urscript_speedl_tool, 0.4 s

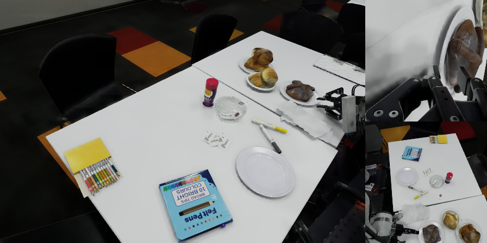R 650 585 739, -39 55 74, -25 -84 49, 31. Camera 618, 5 71 70, 100 -7 0

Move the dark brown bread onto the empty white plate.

speedl(in_tool([0.000, 0.000, -0.001, 0.01, 0.00, 0.00]), a=5)
rq_move(167)
